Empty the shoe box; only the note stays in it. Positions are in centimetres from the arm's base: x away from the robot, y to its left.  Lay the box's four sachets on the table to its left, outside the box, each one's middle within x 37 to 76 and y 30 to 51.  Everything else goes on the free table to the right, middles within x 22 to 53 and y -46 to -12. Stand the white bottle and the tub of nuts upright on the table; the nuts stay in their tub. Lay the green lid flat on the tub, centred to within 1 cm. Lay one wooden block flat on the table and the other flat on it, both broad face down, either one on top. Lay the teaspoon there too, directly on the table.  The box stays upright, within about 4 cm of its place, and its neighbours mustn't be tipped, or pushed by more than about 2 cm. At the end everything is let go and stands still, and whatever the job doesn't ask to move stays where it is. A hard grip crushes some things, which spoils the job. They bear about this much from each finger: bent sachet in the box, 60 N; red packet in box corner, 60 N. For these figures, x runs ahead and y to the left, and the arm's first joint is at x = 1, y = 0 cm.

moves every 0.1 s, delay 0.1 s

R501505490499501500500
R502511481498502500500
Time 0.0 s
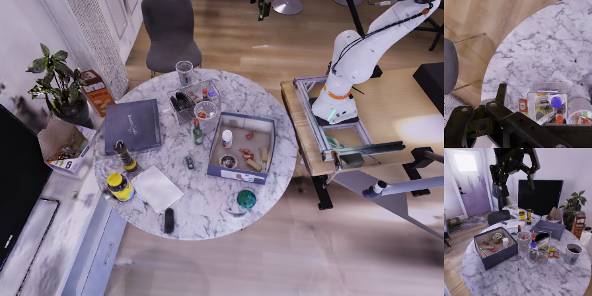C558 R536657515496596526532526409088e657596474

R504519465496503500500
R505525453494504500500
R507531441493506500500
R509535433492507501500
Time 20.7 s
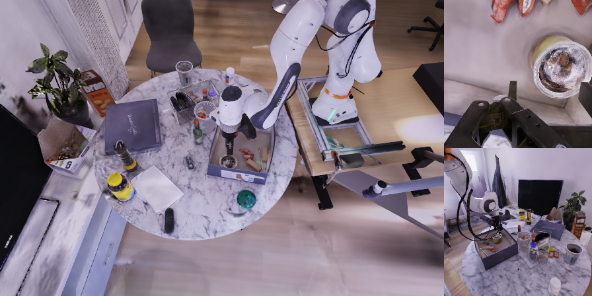C558 R508753409500600498503498400069e586610450

R492504499
R493504500
R496504500
R498502501
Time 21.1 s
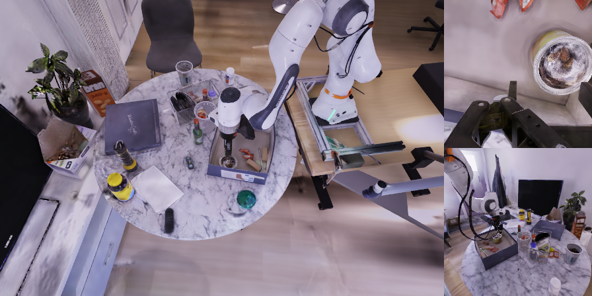C558 R506754409499600499503499400069e585611449

hold
hold
R502498499
R502499499
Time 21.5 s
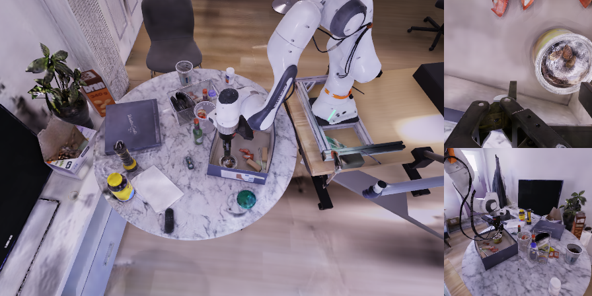C558 R505755409500600500502500400069e584611449

R502499499
hold
hold
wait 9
R501514501500500500467
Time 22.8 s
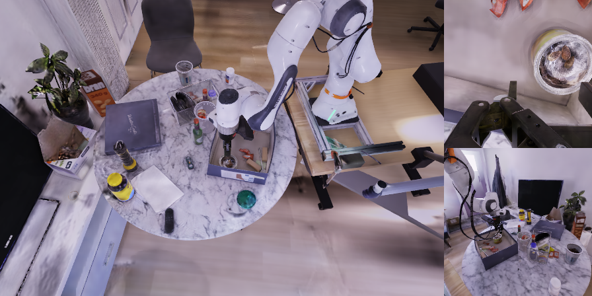C558 R506755409500600500503500400069e584611449

R500526500500500500467
R499533500500500500471
R496537499500500501481
R494536498499500501490
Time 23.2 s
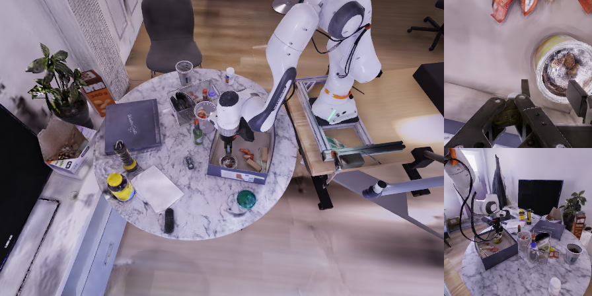C558 R507759409502600501503500400041e582613448

R492532497
R490525497
R489521496
R488518496
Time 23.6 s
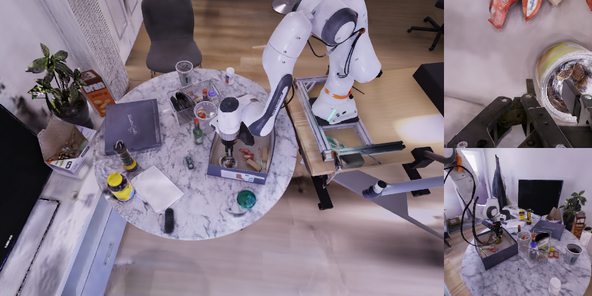C558 R509767410502600500503500400036e578617447

R489518497
R489515497
R492513499
R494511500
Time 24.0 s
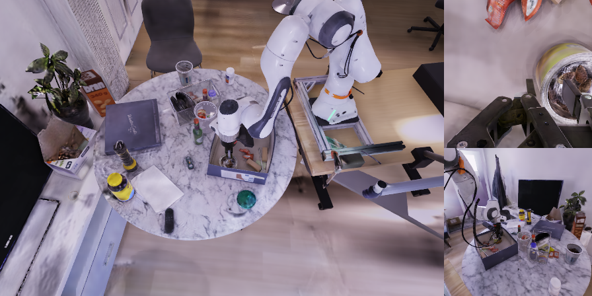C558 R509769409502600500502500400036e577619446

R496510501
R496509501
R496508501
R495507501
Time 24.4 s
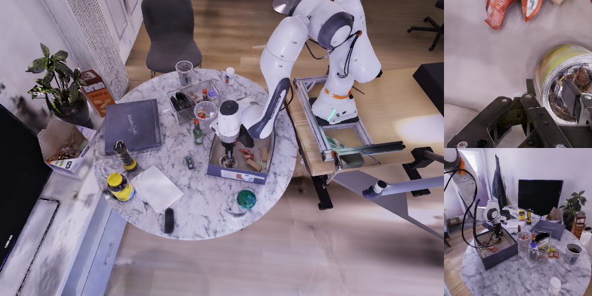C558 R509770409502600500503500400036e576619446

R495507501
R496506501
R497505501
R498502501
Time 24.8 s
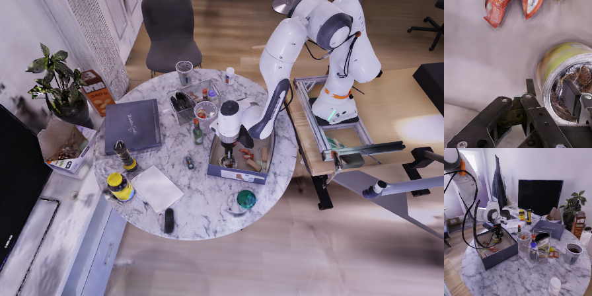C558 R508771410501600499502499400036e576620446

hold
hold
hold
hold
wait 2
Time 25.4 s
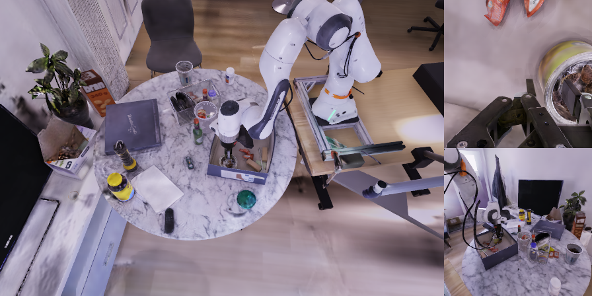C558 R508772410500600500502500400036e576620446

hold
hold
R500500499500500500464
R500500499500500500464
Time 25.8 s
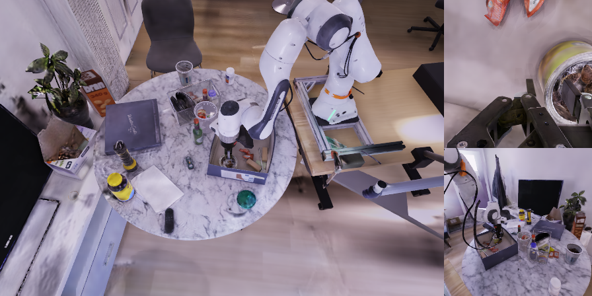C558 R508772410500600500503500400034e576620446

R500501499500500500468
R500501501500501500477
R500501501500501500487
R500500501500501500488
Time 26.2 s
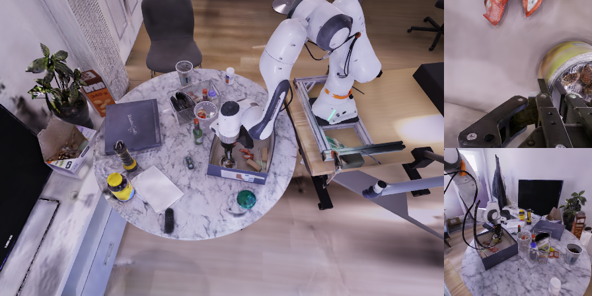C558 R508772409500600500503500400012e576620445

R500500501500501500489
R500500501500501500489
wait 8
R501490504
R501479507
R503462514
R506447521
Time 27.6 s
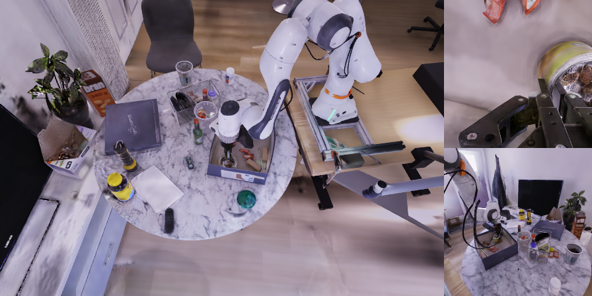C558 R507770409499600499503499400010e577619446

R511431534500502499491
R515420543500502498491
R519417556499504498491
R523420564497506498491
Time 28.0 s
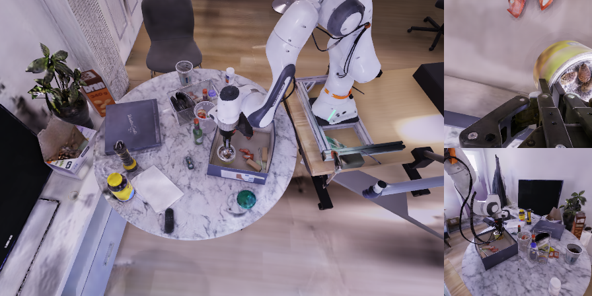C558 R506752420499600501500501400009e587609453

R526432573496508499491
R528443579496509499491
R530458583495510499491
R529468584495511499491
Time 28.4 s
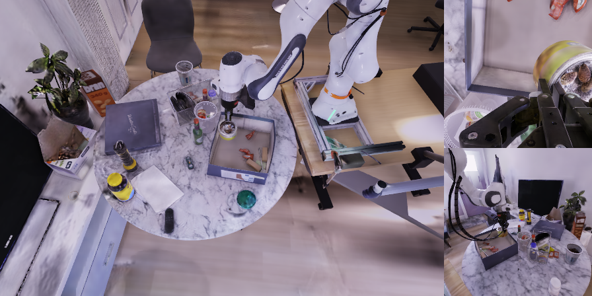C558 R509735444499600499490499401009e601599463

R528479584494511499491
R526486583494511499491
R525494582494512500491
R523499581494512500491
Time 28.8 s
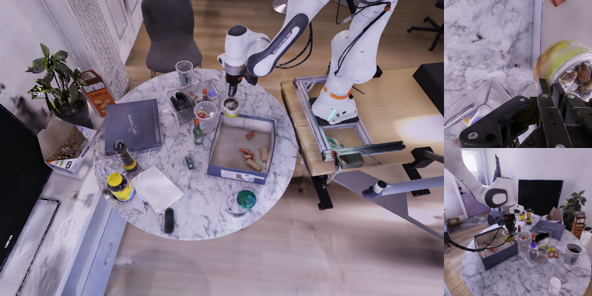C558 R514732472499600496477496403009e609595470

R520505579494512501491
R517509578494512502491
R514517576495511503491
R511526576496510503491
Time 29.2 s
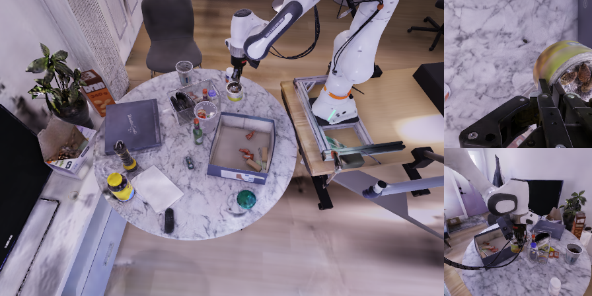C558 R520734498498600492464492407009e608596475

R509538571496509502491
R506547566497508502491
R500554554497507501491
R497559543498506501491
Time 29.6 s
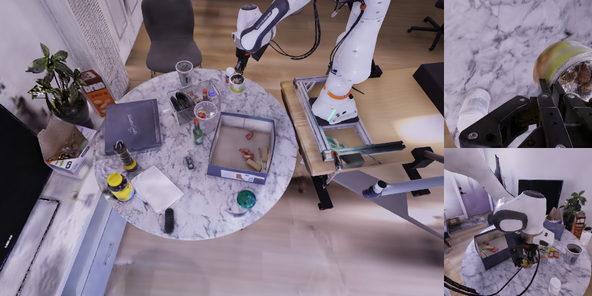C558 R526746519495599490455489412009e599600480

R493558528498503501491
R491556517
R489548508
R489540503
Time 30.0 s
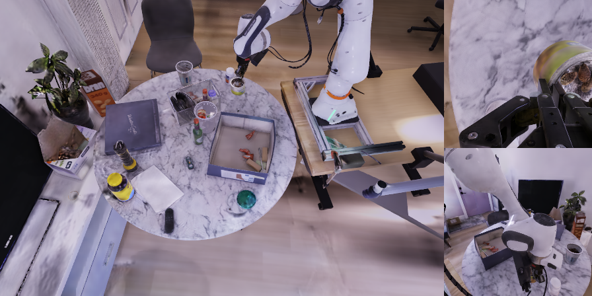C558 R527761526496599489452489413009e587607484

R489528501
R490519501499500503491
R491510501499500503491
R491505501499501503491
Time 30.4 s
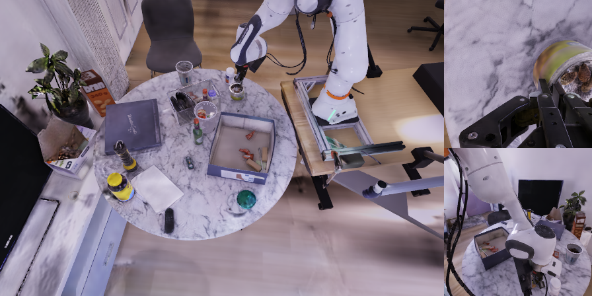C558 R526771527497599490453490413009e579614487

R492501500498501503491
R492500500498501504491
R493499500498501503491
R494499500498500503491
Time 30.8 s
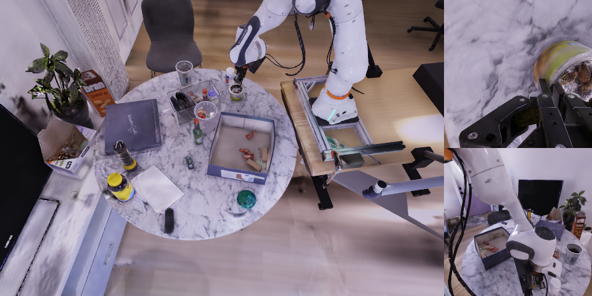C558 R526772527497599490452489413009e578615488

R494499500499500503491
R494499499499500503491
R495499500
R497499500
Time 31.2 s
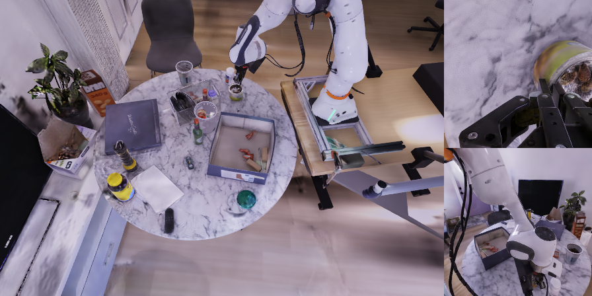C558 R524772527495599489453488413009e579615488

R498499500
hold
hold
hold
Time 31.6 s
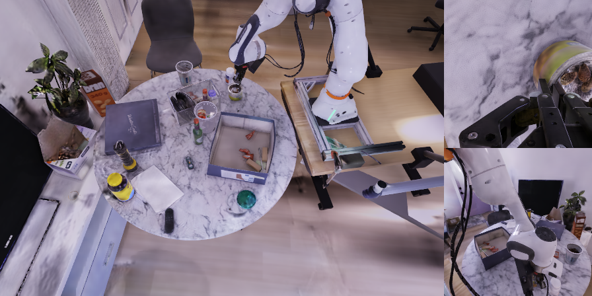C558 R524772527494599489453487413009e579615489

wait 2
R501500500500500500540
R501500500500500500540
R501500500500500500539
R501500500500500500530
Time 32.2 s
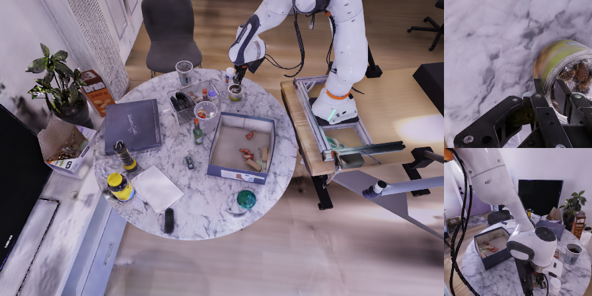C558 R524772527494599489453487413029e579615489

R501500499500500500521
R501500499500500500512
hold
hold
